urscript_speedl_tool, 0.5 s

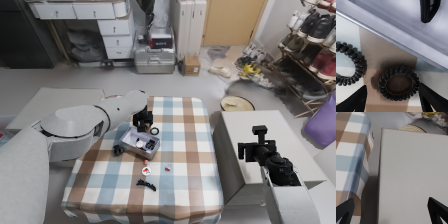R 355 596 376, 9 58 81, 99 -15 0, 89. L -127 760 594, 0 100 0, -100 0 -6, 63. Base. Camera 783, 1 73 68, 100 -2 0

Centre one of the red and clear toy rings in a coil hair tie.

speedl(in_tool([0.000, 0.000, 0.000, 0.00, 0.00, 0.00]), a=5) # right
rq_move(2) # right
speedl(in_tool([0.085, -0.036, -0.138, -0.01, -0.03, 0.19]), a=5) # left
rq_move(129) # left
set_base([0.000, 0.000, -0.002])
